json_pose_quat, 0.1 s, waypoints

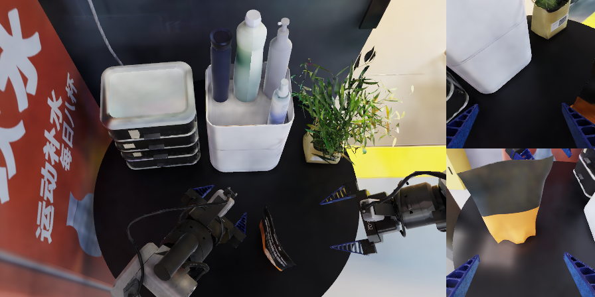R 336 -240 169, -12 86 -49, 99 14 0, 103. L 390 1 168, 68 -47 -57, -63 -77 -13, 103. Camera 154 7 1059, 39 1 -92, 1 -100 0
{"right": {"position": [0.336, -0.240, 0.169], "rotation": [0.380, -0.566, -0.652, -0.330], "gripper": 0.103}, "left": {"position": [0.390, 0.001, 0.168], "rotation": [0.104, 0.823, -0.326, 0.454], "gripper": 0.103}}

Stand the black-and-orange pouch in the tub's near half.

{"right": {"position": [0.336, -0.239, 0.169], "rotation": [0.380, -0.567, -0.652, -0.330]}, "left": {"position": [0.352, -0.016, 0.144], "rotation": [0.151, 0.809, -0.381, 0.421]}}
